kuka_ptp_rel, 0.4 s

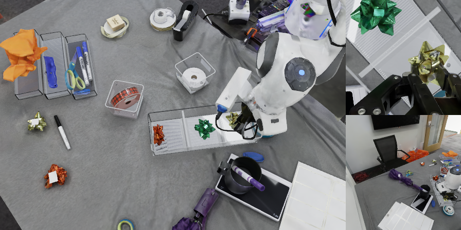R joints 25 24 -10 -140 -25 160 -66, 449 99 35, 3 -22 -98, -97 -25 2, 31. Camera 863 257 863, -30 -34 -89, -75 66 0

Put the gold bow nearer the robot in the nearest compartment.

PTP_REL {A1 -0.14, A2 0.13, A3 0.13, A4 0.18, A5 0.12, A6 -0.21, A7 -0.21}
GRIP(7.1)
